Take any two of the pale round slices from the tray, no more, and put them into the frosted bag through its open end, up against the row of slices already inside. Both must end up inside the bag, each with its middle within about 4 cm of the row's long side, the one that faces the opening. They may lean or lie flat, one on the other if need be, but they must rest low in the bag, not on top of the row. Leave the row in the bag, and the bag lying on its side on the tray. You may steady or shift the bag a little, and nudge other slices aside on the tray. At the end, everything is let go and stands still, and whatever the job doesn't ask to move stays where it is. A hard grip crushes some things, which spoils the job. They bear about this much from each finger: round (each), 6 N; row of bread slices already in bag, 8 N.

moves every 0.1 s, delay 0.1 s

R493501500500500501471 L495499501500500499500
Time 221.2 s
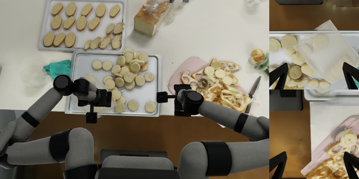C570 R552765329500600503504497600089e605678272 L462765330503600500400503503089e400708271

R486504499500499502471 L490496502500500498500
R471507500500499505484 L478493503500500495500e491466496
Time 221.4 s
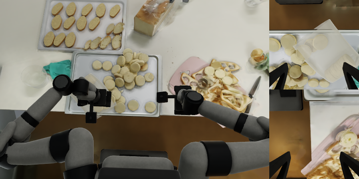C570 R551764329500600503504497600059e605679273 L461764331505600500400505503089e399706271

R460510500500498507500 L470492504500500493500e490459494
R448513499500497508500e485523528 L459490506500500494500
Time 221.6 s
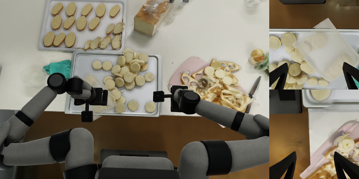C570 R543766330495600504503496600060e603682277 L455762332511599501401511503089e397699269

R442515499500497509500e480526531 L457491504499500494500
R440514499500497509500 L458492501498501493500
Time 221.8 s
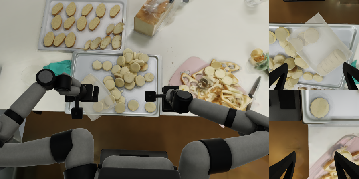C570 R533769331490599505502496600060e600688283 L447759335516599502401516502089e396692268

R438512501501497510500 L458493501497501493500
R439515499500497510500 L459494501498500493500
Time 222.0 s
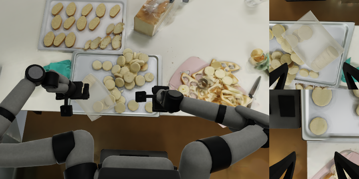C570 R521770332483598507500493600060e596694288 L437757336519598500402519504089e396689267

R439515497499497510500 L464493502499499491500e500517496
R439514499500498509500 L473495502499500492500
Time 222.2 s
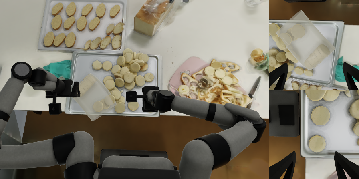C570 R510773332477597506499494600060e591702293 L430756336525597499403526503089e396692267

R438513500501498509500 L479493504500500494500
R438513499501497510500 L487488507502501496500
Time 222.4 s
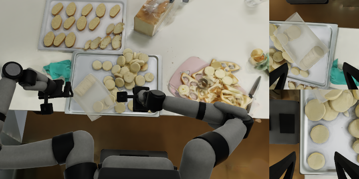C570 R498776333471596506498493600060e584709296 L425756336529596497404529502089e396693267

R439512499501497510500 L490491506501500497500
R440511500501497510500 L495495502
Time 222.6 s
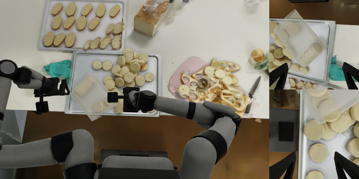C570 R487779334466594507497492600060e578715298 L422755337530595498405530502089e396694268

R440510499500497510500 L497495502501501498500
R452508499500498508500 L499496502
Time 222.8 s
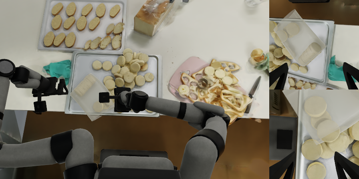C570 R476781335460591506496491600060e571720300 L421755337531595498405531502089e396695268

R462507499501498506500 L499497502e499490501
R475507499501499504500 L500496501e499486500
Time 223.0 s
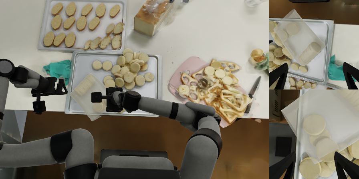C570 R469782336456589507495490599060e566724300 L420754338533594499406533503089e396694268

R485510498 L500498500
R490509497
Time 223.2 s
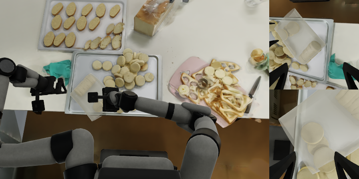C570 R466784336455589507495490599060e564725300 L420754338532595498405532503089e396692268

R492507498 L502499501
R495505497 L502499501e500487501
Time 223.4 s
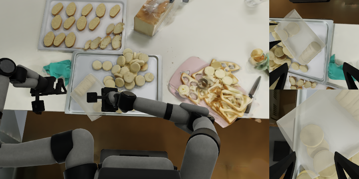C570 R465785337455589507496490599060e562726300 L420754338532595498405532503089e396691268

R496505497 L502499501e500484500
R497504497
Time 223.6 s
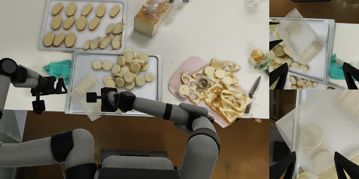C570 R465786337455589507496490599060e562726300 L420753338532595499405532503089e396690268

R497503496
R497501496
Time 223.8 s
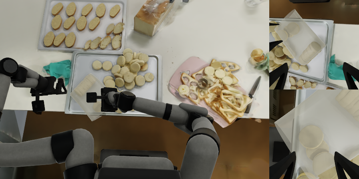C570 R465786337455589507496490599060e562726300 L420754338532595498405532503089e396689268

R497501496
R497502496
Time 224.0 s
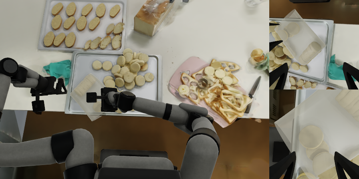C570 R465786337455589507496490599060e562726300 L420754338532595498405532503089e396689268

R497502496
R498501497
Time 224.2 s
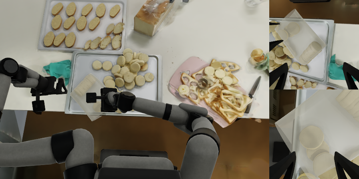C570 R464786336455589507495490599060e562727300 L420754338532595498405532503089e396688268

hold
hold
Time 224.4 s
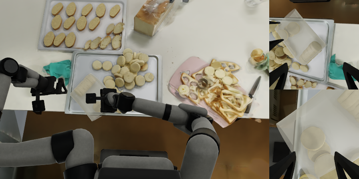C570 R464786336455589507495490599060e562727300 L420754338532595498405532503089e396688268

hold
R496506499
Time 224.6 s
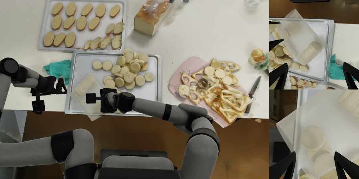C570 R464786336455589507495490599060e562727300 L420754338532595498405532503089e396688268

R492511498
R488517496
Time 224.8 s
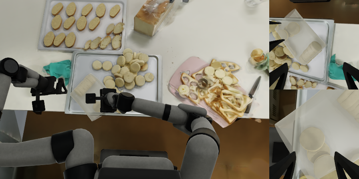C570 R463789336455589507495489599060e560728300 L420754338532595498405532503089e396688268

R486517496
R491512498
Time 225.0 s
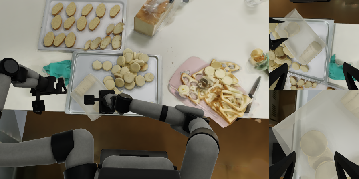C570 R461792335455589507495490599060e558729299 L420754338532595498405532503089e396688268

R493508499
R494509501
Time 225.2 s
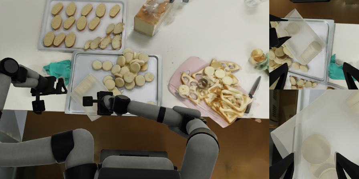C570 R459794335455589507495490599060e556730299 L420754338532595498405532503089e396688268

R495507500
R496505499
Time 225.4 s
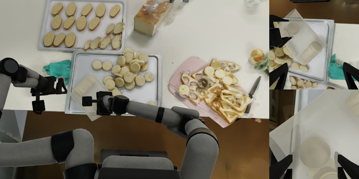C570 R458796335455589507495490599060e555731299 L420754338532595498405532503089e396688268

R496503501
R497504501
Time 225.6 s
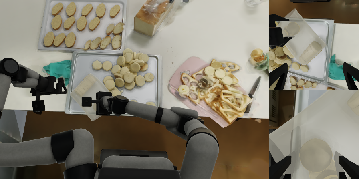C570 R458797335455589507495490599060e554731299 L420754338532595498405532503089e396688268

R498503500
R499501500500500500487
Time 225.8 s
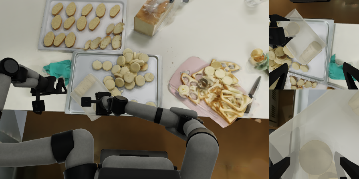C570 R457797335455589507495490599060e554732298 L420754338532595498405532503089e396688268

R500500500500500500487
R500500500500500500493
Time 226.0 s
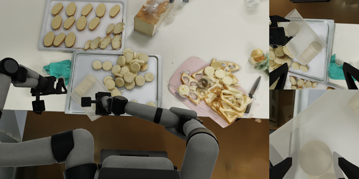C570 R457797335455589507495490599048e554732298 L420754338532595498405532503089e396688268

hold
hold
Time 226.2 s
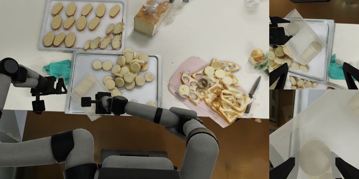C570 R457797335455589507495490599048e554732298 L420754338532595498405532503089e396688268

hold
R499494499
R498488499
R498489499
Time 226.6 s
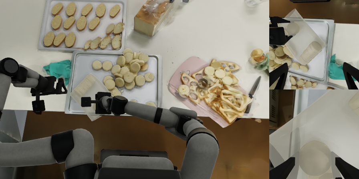C570 R457796335455589507495490599048e554732299 L420754338532595498405532503089e396688268

R499494500
R501498500
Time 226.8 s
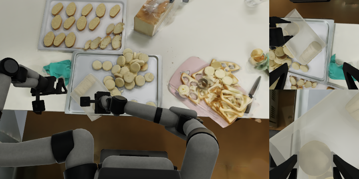C570 R457795335454589508495489599048e554731299 L420754338532595498405532503089e396688268

hold
hold
hold
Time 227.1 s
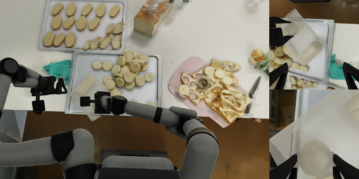C570 R457795335455589508495489599048e554731299 L420754338532595498405532503089e396688268

hold
hold
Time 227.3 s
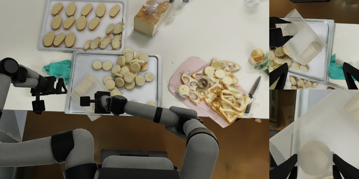C570 R457794335455589508495489599048e554731299 L420754338532595498405532503089e396688268

hold
R499500500500503501500
R499501500500506502500
R497502500500512504500
